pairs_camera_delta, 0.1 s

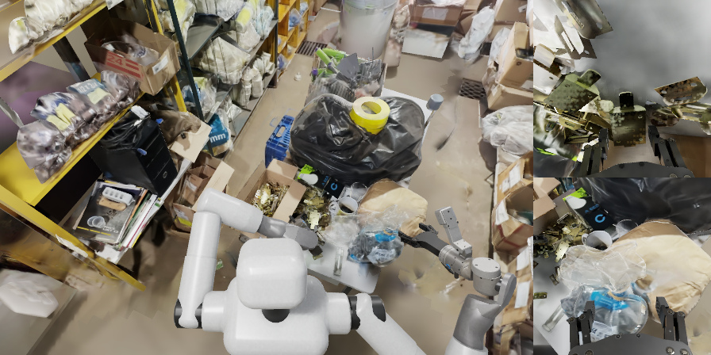R 469 171 988, -28 -30 91, 94 -30 19, 72. L 122 170 1266, 1 -8 100, -80 60 6, 49. Camera 1185, -1 -56 -83

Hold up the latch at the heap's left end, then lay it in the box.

L: position x=-1 y=+0 z=+5 grip=-41
